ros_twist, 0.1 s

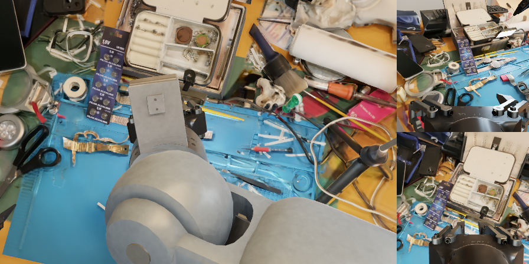R 502 101 204, 50 26 -83, 47 -88 0, 24. L 306 324 124, 79 -24 -57, -29 -96 0, 103. Camera 355 0 770, 21 7 -98, 34 -94 0

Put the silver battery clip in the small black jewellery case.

right_twist: {linear: {x: -0.012, y: -0.020, z: 0.009}, angular: {x: -0.03, y: -0.08, z: 0.00}}
right_gripper: {position: 0.023}
left_twist: {linear: {x: 0.000, y: 0.000, z: 0.000}, angular: {x: 0.00, y: 0.00, z: 0.00}}
left_gripper: {position: 0.103}
